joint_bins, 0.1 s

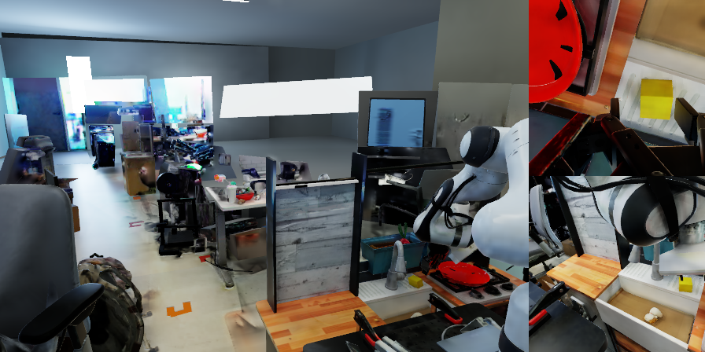R joints -39 57 9 -98 -3 173 -51, 622 -351 87, 32 -7 -95, -30 94 -17, 55. Camera -349 609 747, 94 -27 -23, -27 -96 0

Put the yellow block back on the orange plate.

119 134 138 131 128 124 122 198
